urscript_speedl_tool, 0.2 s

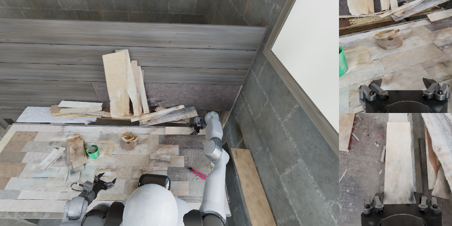R 214 1163 848, -39 87 29, 0 -32 95, 67. L -347 1106 434, 26 59 77, 94 2 -34, 90. Camera 1199, 2 74 67, 100 -3 0

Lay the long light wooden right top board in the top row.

speedl(in_tool([-0.001, -0.005, 0.003, 0.00, 0.00, 0.00]), a=5) # right
rq_move(105) # right
speedl(in_tool([0.000, 0.000, 0.000, 0.00, 0.00, 0.00]), a=5) # left
rq_move(0) # left
